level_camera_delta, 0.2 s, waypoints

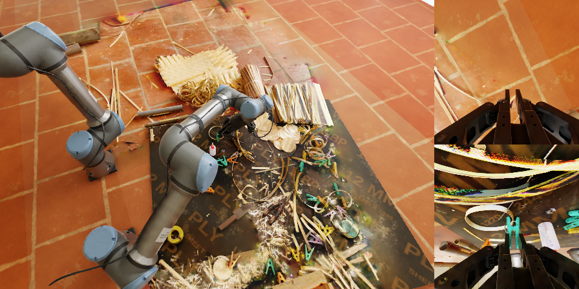R 16 997 674, -71 70 -12, 12 -5 -99, 17. L -1032 773 960, 0 100 0, -100 0 6, 12. Camera 1051, 0 85 52, 100 0 0

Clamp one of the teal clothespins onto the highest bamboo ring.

R500503500500500500511 L500500500500500500499
